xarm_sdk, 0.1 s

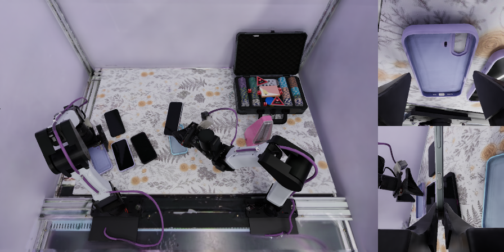R 272 72 137, 72 66 -22, 23 -53 -82, 8. L 231 431 28, -2 -2 -100, 50 -86 0, 86. Camera -171 6 965, 50 1 -87, 1 -100 -1
right.set_servo_cartesian([271.7, 71.9, 136.8, -105.2, -31.8, -39.4])
right.set_gripper_position(76)
left.set_servo_cartesian([230.8, 430.8, 28.0, 179.7, 1.4, 30.1])
left.set_gripper_position(834)

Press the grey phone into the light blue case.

right.set_servo_cartesian([271.5, 71.9, 137.0, -105.1, -31.9, -39.3])
right.set_gripper_position(0)
left.set_servo_cartesian([255.2, 373.6, 82.2, 173.4, -2.8, 22.3])
left.set_gripper_position(827)
